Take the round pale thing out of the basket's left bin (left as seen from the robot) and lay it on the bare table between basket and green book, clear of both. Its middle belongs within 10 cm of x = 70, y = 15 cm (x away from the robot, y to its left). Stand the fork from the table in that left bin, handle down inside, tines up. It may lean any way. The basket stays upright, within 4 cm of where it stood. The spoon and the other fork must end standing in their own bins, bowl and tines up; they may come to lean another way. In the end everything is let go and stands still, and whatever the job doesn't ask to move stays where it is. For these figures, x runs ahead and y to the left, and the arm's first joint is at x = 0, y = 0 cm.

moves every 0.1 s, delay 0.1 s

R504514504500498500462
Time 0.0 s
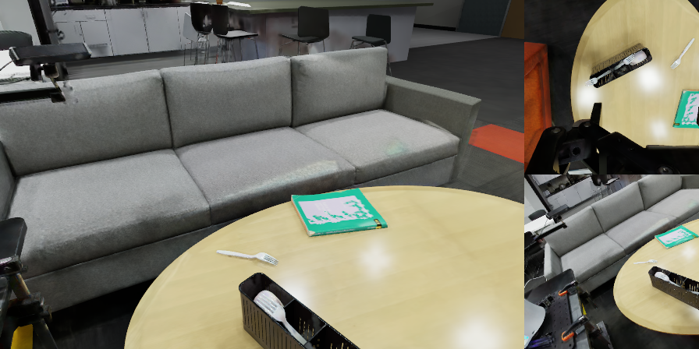C528 R480490331512599508474495596088e355425297

R507528509500496501462
R508527509500496501463
R510534513500495501479
R512537515500494501494
R513541517500493501500
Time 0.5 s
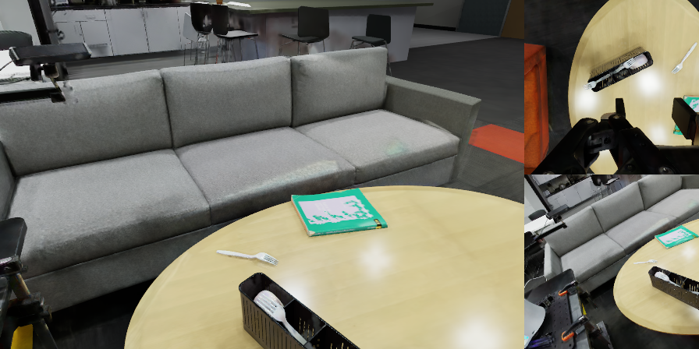C528 R482501334510599507470496595050e360424299

R510534515500494500500
R511535516501493501500
R511536516501493501500
R512540518501492501500
R510533516502494501500
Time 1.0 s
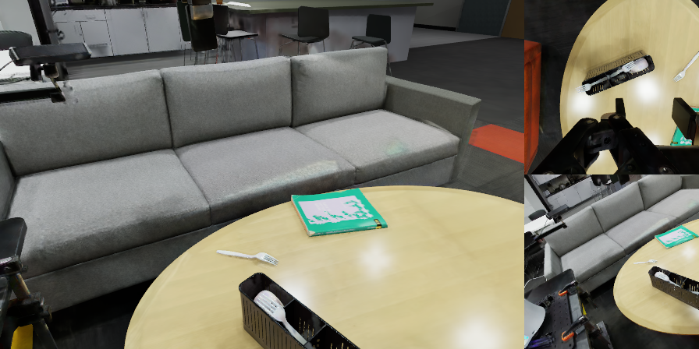C528 R485514338508600506464497593050e367424302

R511535517502494501500
R511537518502494501500
R512540519502493501500
R510534517502494501500
R511535517502494501500
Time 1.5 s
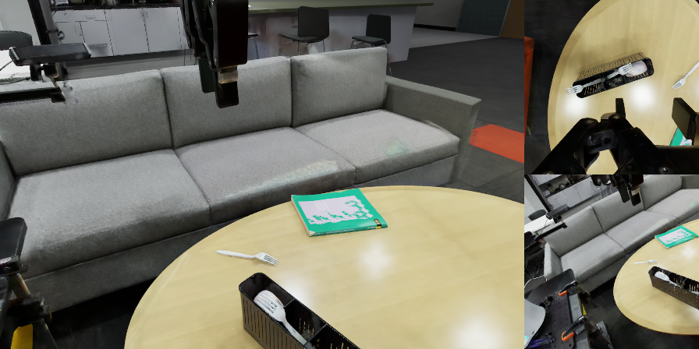C528 R489529342505600505458497591050e376424306

R512537518502494501500
R513540520502493501500
R511533517502494501500
R512535518502494501500
R514535519502494501500
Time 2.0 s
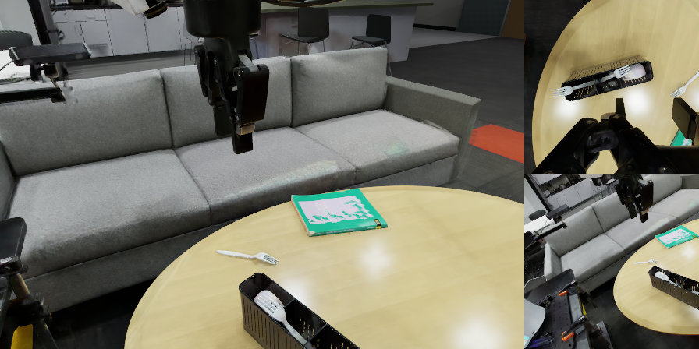C528 R491544346503600505452497587050e387427311

R516538521502493501500
R515531519501495501500
R516534519501494501500
R517536520501494501500
R518540522502493501500
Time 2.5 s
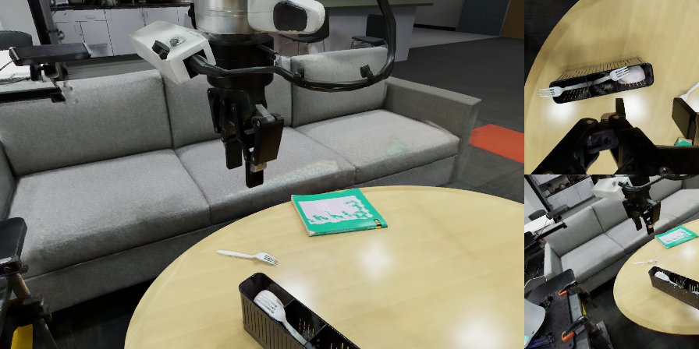C528 R495558351501600504446497584050e397431317

R516533519502495501500
R516535519502495501500
R517537520502494501500
R518540521502493501500
R516533519502494500500
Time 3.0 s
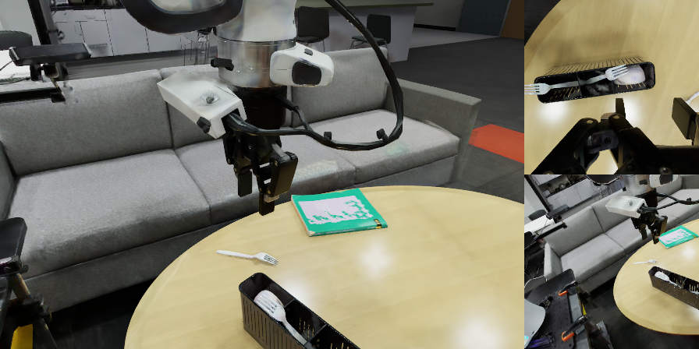C528 R498572356499600504440496580050e408437322

R517536519502495501500
R517538519502494501500
R518541521502494501500
R516534518502495500500
R515537517502495501500
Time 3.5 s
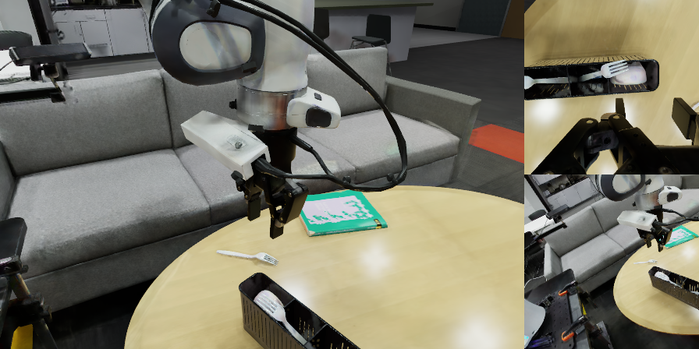C528 R501584360497600503436496576050e416445327

R515539516502495501500
R514535515502495501500
R512538514502497500500
R510536512503498500500
R508533510503499499500
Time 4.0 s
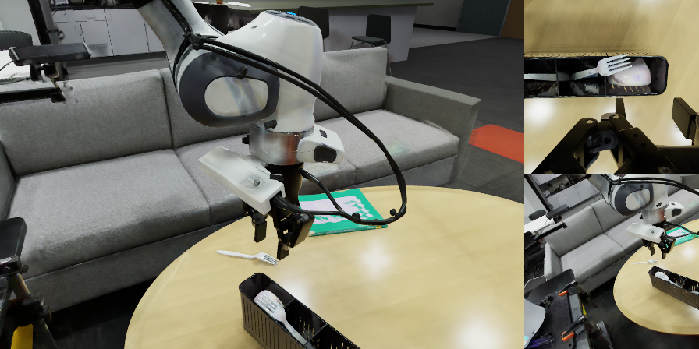C528 R503600363496600501432496573050e424454331

R507523508503499499500
R507518507503499499500
R506514507503500500500
R506512507503500500500
R505512507503500500500
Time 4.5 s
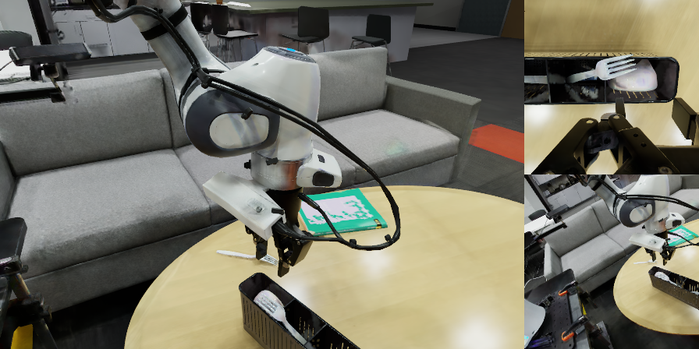C528 R504607364496600501432496573050e428460333

R505512507503500500500
R505511507503500499500
R505511507503500499500
R504510506503500499500
R504508506503500500500
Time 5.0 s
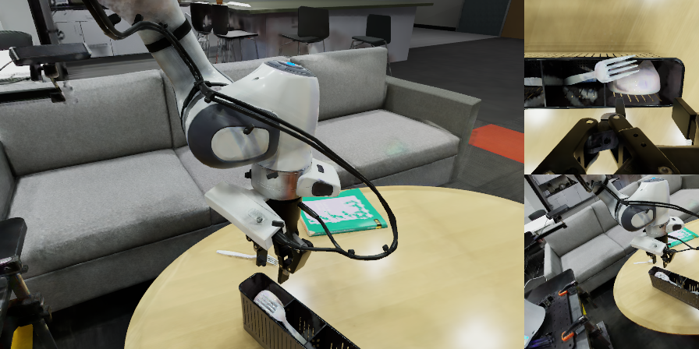C528 R504611364496600501432496573050e430462334

R504505506503500500500
R505502506503500500500
R505500506504500500500
R505499506504500500500
R504499506503500500500
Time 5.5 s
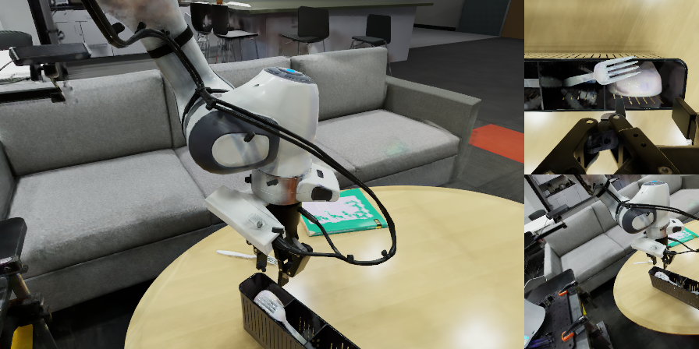C528 R504612364496600502432496573050e430463334

R504500504
R502501503
R501501502
hold
hold
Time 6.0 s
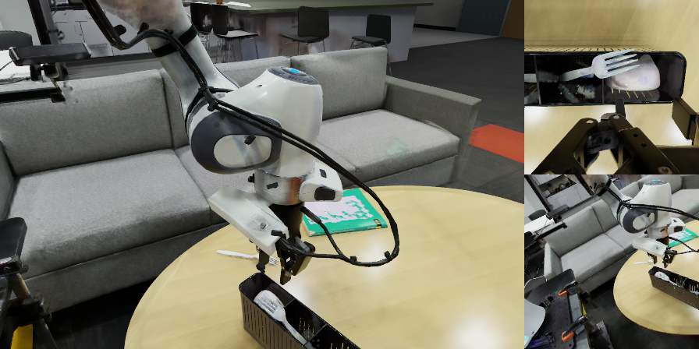C528 R505612366496600504432494573050e431464333

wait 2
R497506497
R494513494
R494521494
R495526495
R495527496
R496526497
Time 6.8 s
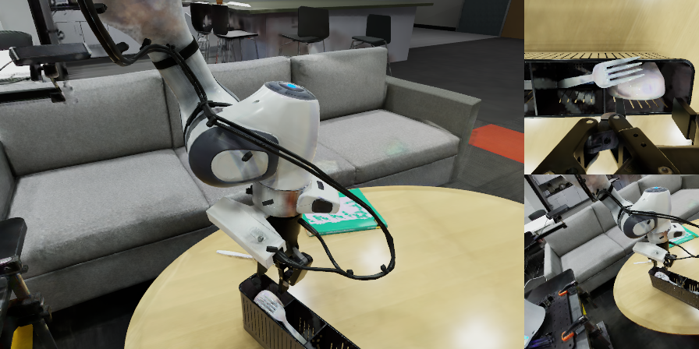C528 R503618364496600504432494573050e433467334

R498523498
R499520499
R499516499
R499513499
R499509499
